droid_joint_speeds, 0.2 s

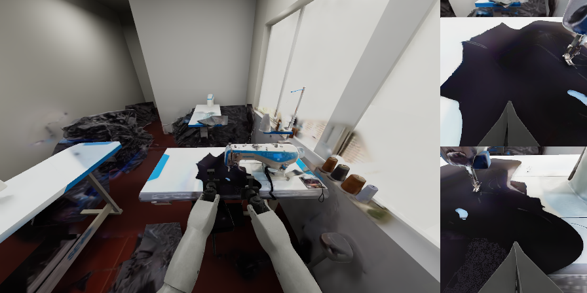R joints -4 -6 17 98 -17 -36 -21, 660 -112 19, 89 2 -46, 2 -100 -1, 0. L joints 11 4 -17 -88 18 33 -22, 719 111 18, 89 2 -45, 3 -100 1, 0. Torso joints -345. Base. Camera 148 59 666, 84 -1 -55, -1 -100 0

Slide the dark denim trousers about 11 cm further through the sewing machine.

[0.00, -0.01, 0.01, -0.04, -0.01, 0.02, 0.02, 1.00, 0.01, 0.01, 0.00, 0.02, 0.01, 0.00, 0.01, 1.00, 0.000, 0.000, 0.000, 0.00]
